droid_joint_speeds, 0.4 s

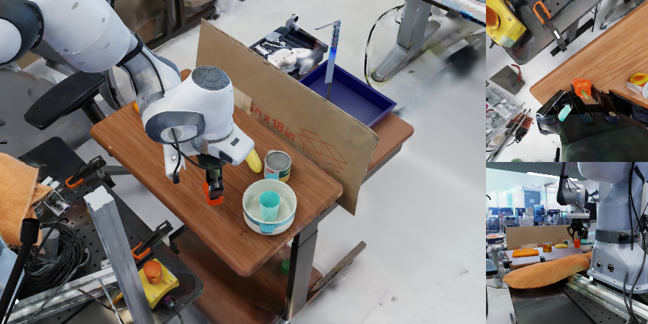R joints 1 21 -15 -134 12 153 7, 487 -134 83, -2 2 -100, 53 85 0, 40. Camera 17 -771 1175, 41 46 -78, 75 -66 0

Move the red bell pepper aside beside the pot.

[-0.09, 0.06, 0.04, -0.07, 0.07, 0.13, -0.12, 0.99]
